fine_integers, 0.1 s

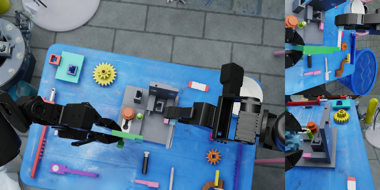R 325 -77 114, 16 61 -77, -13 -76 -63, 35. L 273 70 133, -14 -72 -68, -98 19 0, 8. Camera 172 0 1089, 21 0 -98, 1 -100 0
32496,-7711,11359,-24497,2341,-1405,3527,27269,6972,13280,15404,-18664,6690,823

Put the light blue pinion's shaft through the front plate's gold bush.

34760,-7283,11770,-23253,2465,-975,0,26718,4016,12673,15345,-18659,6728,0
